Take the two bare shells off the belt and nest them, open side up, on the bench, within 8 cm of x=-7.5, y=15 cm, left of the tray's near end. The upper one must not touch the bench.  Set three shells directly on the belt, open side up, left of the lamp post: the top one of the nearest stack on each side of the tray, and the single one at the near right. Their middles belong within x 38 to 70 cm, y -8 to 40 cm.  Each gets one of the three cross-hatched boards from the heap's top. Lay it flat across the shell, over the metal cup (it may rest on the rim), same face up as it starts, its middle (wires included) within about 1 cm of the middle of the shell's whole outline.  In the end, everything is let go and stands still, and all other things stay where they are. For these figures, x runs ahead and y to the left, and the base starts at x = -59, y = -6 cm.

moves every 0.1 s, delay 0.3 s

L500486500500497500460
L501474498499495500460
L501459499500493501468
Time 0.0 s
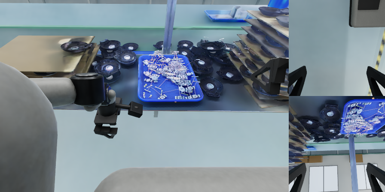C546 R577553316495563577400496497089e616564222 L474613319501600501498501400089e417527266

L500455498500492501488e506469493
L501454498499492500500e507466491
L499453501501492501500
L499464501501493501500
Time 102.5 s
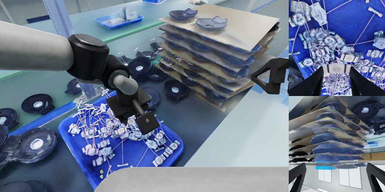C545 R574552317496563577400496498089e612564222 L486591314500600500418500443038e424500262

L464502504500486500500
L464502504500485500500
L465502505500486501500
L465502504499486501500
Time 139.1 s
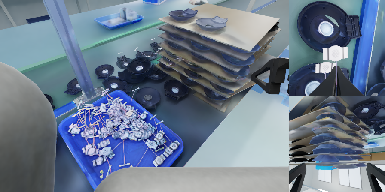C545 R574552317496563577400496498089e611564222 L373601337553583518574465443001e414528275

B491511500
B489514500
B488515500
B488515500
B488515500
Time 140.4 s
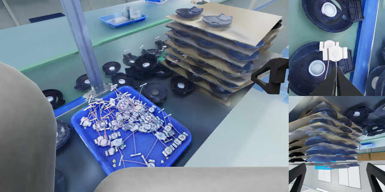C546 R573552317495563577400496497089e612563223 L372601336553583518575465444001e414528274

B488515500
B488515500
B488515500
B488515500
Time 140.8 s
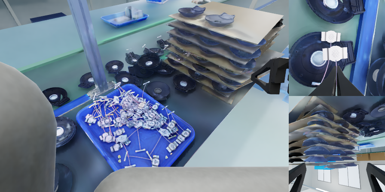C546 R573554316495563577400496497089e611566222 L372603335553583518575465444001e413530273

B487515500
B487515500
B487515500
B488515500
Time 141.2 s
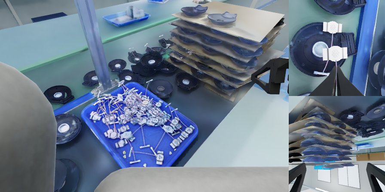C546 R577552316495563577400496497089e615564222 L376602335553583518575465444001e418528273

B488514500
B488514500
B488514500
B487514500
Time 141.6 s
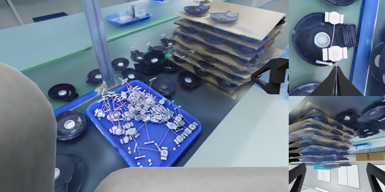C546 R579552318496563577400496498089e616564223 L378601340553583517574465443001e419528277

B487515500
B487515500
B487515500
B487514500
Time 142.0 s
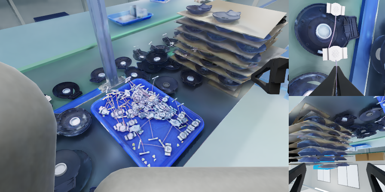C546 R570553319495563577400496496089e609565225 L369603337553583518575465444001e411529275

B487514500
B488514500
B488514500
B487514500
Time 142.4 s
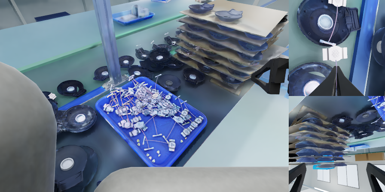C546 R575554320495563577400496496089e614565225 L374603338553583518575465444001e416530276

B487514500
B487515500
B487514500
B487514500
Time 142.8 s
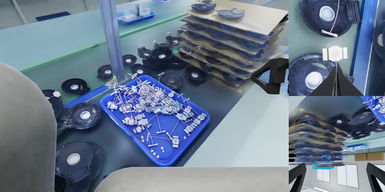C546 R575551315496563577400496498089e612563220 L374601336553583517574465443001e415527273

B487514500
B487514500
B490511500
B494507500
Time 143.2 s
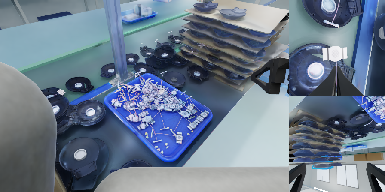C546 R575557317495563577400496497089e614569223 L374606335553583518575465444001e416533273

hold
hold
hold
hold
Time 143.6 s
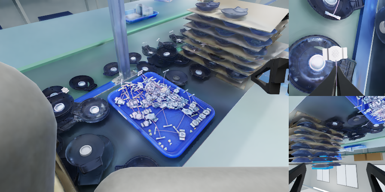C546 R575553317496563577400496498089e613565222 L375602338553583518574465443001e416530276

L503509505502498498500
L505516509503497497500
L505518508503498498500
L505515508503499499500
L503511507504499499500
L502509505503499499500
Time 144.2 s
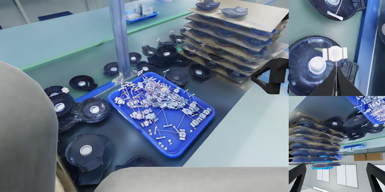C546 R576553317496563577400496498089e614565222 L376606339555581520575463445001e416531276

L501509503
L500507503
L500506503e497503497
L500506502e497503496
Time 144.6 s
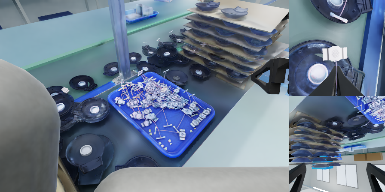C546 R576553317496563577400496498089e614565222 L378611341557579524575463445001e416535277

L500506500
L497506497
L497505499
L498504500
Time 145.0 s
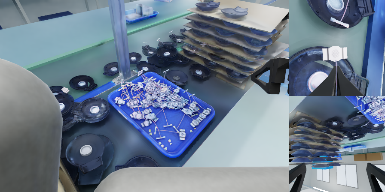C546 R576553317496563577400496498089e614565222 L379613342557578524574463444001e416537277

L498503500
L500502501
hold
hold
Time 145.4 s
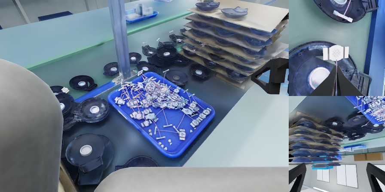C546 R576553317496563577400496498089e614565222 L378614341557579524575463445001e416537277

hold
hold
hold
hold
hold
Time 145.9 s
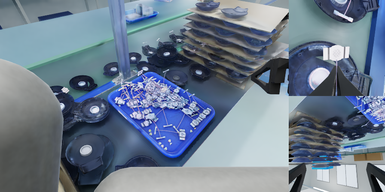C546 R576553317496563577400496498089e614565222 L378614341556579524575463445001e416538278

L499500500500500501514
L499499500500500500510
L500498500500500500506
hold
L497493498
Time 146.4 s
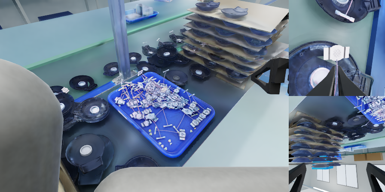C546 R576553317496563577400496498089e614565222 L377615341555580524576464445011e416538278

L492487497
L491482495500500500528
L494479495500500500528
L498473495500500500517
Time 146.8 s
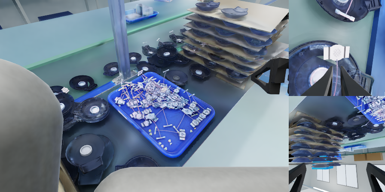C546 R576553317496563577400496498089e614565222 L377614341556580524575464445011e416537277

L501468495
L499477497e494485485
L496489498e496495491
L498500497
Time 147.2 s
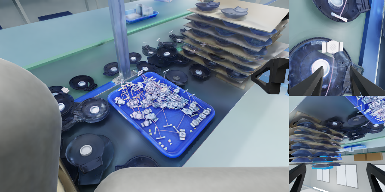C546 R576553317496563577400496498089e614565222 L376604339556579523575464444039e415533275

L499505496
L500502498
L499502498
hold
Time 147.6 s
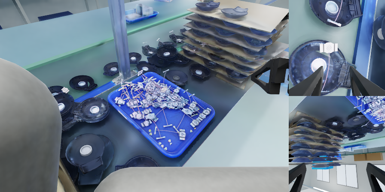C546 R576553317496563577400496498089e614565222 L375600339556579525575465444039e414529272

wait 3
B503497500
B506493500
B509490500
B512487500
B513486500
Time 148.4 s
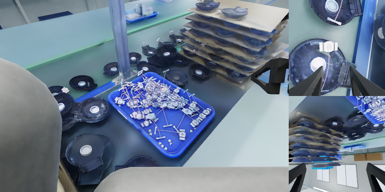C546 R576553317496563577400496498089e614565223 L375601339556579525575465444039e414529272

B513485500
B513485500
B513485500
B513486500
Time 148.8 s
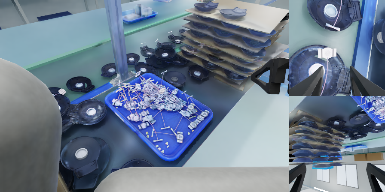C546 R576557318495563577400496497089e615569224 L375605338555579525576465445039e415533271

B513486500
B513486500
B513486500
B513486500
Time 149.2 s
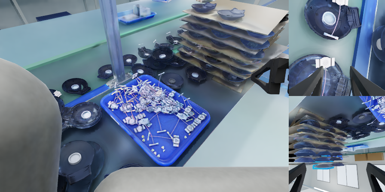C546 R576551317496563577400496498089e614563222 L376599338556579525575465444039e414528271

B513486500
B513486500
B513486500
B513485500
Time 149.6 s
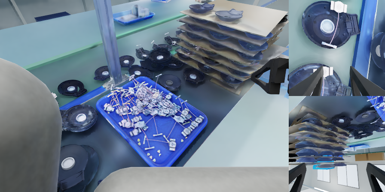C546 R576554320495563577400496496089e615565226 L375602340555579525576465445039e414530273

B513485500
B513485500
B513486500
B513486500
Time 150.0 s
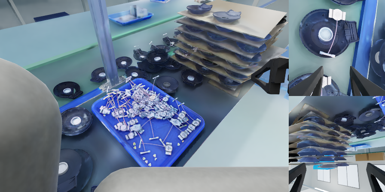C546 R571553320495563577400496496089e610565226 L370601339555579525576465446039e410530272

B513486500
B513486500
B513486500
B513486500
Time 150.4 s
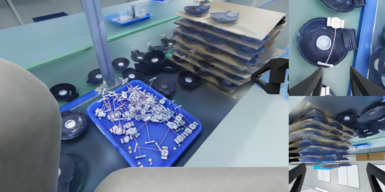C546 R581552320496563577400496498089e618564225 L380600342556579524575465444039e418528275

B513486500
B513486500
B513486500
B513485500
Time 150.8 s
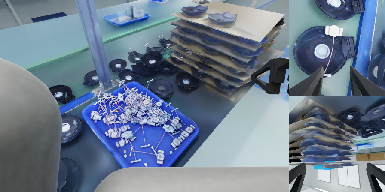C546 R577552317495563577400496497089e616564223 L377600337555579525576465445039e416529270

B513485500
B513485500
B513486500
B513486500
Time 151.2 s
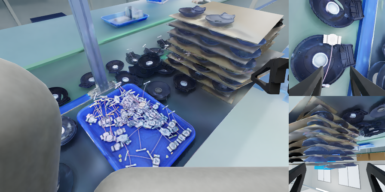C546 R573554317495563577400496497089e612566223 L373602337555579525576465445039e412531270

B513486500
B513486500
B513486500
B513486500
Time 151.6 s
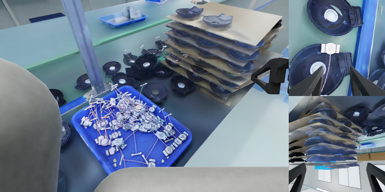C546 R574552318495563577400496497089e613563224 L374600338555579525576465445039e413528271

B513486500
B513485500
B513485500
B510489500
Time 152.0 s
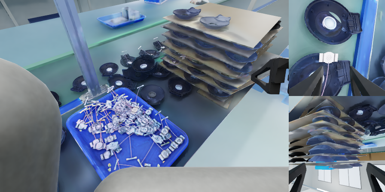C546 R578552315496563577400496497089e616563220 L377599336556579525575465445039e416528269

B506493500
hold
hold
hold
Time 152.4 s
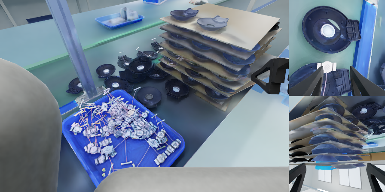C545 R574552317496563577400496498089e612564222 L373600339556579525575465444039e412528271

hold
L509495497500503503500
L517490494499506507500
L526485494500509510500
L528482494501511512500
L519488495501507508500
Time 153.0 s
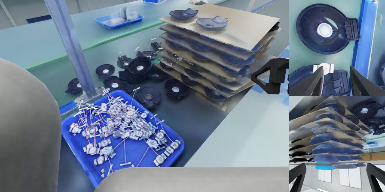C545 R574552317496563577400496498089e612564222 L376602337554582520574465443039e412526269

L519492494500507509500
L525494490499509512500
L522493494500508508500
L521490497501508508500
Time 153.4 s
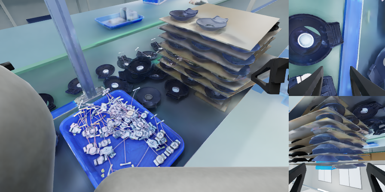C545 R574552317496563577400496498089e612564222 L386598335544588514570476433039e412516259

L524493491499509512500
L523494494500508508500
L523492497501508508500
L526494492499510512500
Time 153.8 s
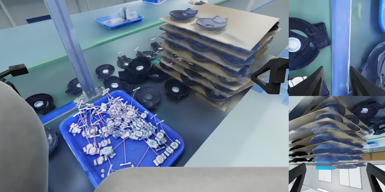C545 R574552317496563577400496498089e612564222 L395597331532594508565484426039e413511252

L523495495499508507500
L523493499500508508500
L526496495499510512500
L526496498500508507500
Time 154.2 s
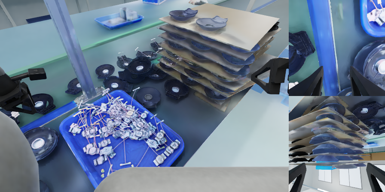C545 R574552317496563577400496498089e612564222 L406595328520598503556491418039e414507247

L525495501501508507513
L527496498500510511513
L527498498499509507508
L528497502500510502500
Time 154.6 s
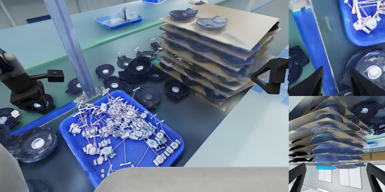C545 R574552317496563577400496498089e612564222 L415594327508600501548497412042e415506246

L530498500500511500500
L537498499499513499500
L538499501499514500500
L539499502499514500500
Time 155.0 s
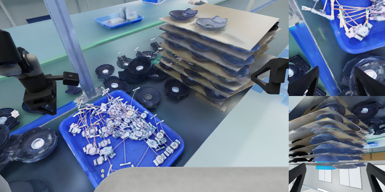C545 R574552317496563577400496498089e612564222 L426593327500600501535501406052e415505248

L540500501499514499500
L539500503499513499500
L539501503499513500500
L540500503499514500500
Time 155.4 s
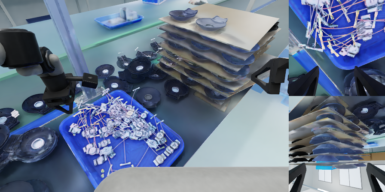C545 R574552317496563577400496498089e612564222 L439593328499600502519502402052e416505250

L539500504498514500500
L538500504498514500500
L539500504499514499500
L540499504499514499500
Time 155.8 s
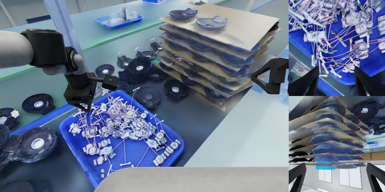C545 R574552317496563577400496498089e612564222 L455593330499600501499501400052e417507258

L541500504499514500500
L541500504499514500500
L536503503499513500500
L529506503499512500500e506511521
